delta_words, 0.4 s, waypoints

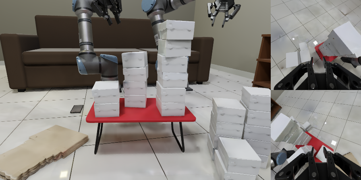R -88 -65 772, 40 89 -21, -76 19 -62, 39. L 368 -68 834, -29 91 -31, -88 -12 46, 40. Camera 569, 0 28 96, 100 -1 0

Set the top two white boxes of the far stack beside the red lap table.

R right 31 down 5 near 9 tipaway 3 ccw 10 tipright 3 close 9 L left 16 down 4 near 17 tipaway 1 cw 10 tipleft 2 close 10
